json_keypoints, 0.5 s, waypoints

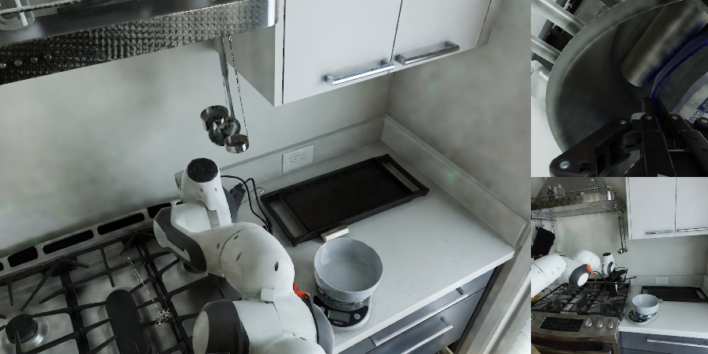R 865 216 90, 39 17 -91, -88 36 -31, 6. Camera -50 46 1035, 76 -3 -64, -4 -100 0
{"arm": {"points": [818.5, 195.1, 198.5, 876.2, 211.4, 93.8, 853.6, 220.7, 85.9]}}

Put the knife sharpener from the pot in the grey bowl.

{"arm": {"points": [812.9, 195.5, 308.7, 866.7, 179.5, 202.1, 855.9, 195.2, 196.2]}}
